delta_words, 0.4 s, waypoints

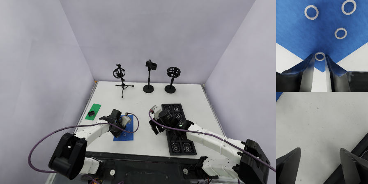R 104 713 326, -44 72 53, 77 0 64, 63. L -167 811 305, 20 96 19, 72 -1 -69, 16. Camera 832, -2 75 66, 100 3 0

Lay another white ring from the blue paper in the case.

R up 1 tipaway 0 open 1 L left 53 up 52 away 35 tipaway 1 cw 17 tipright 1 close 6
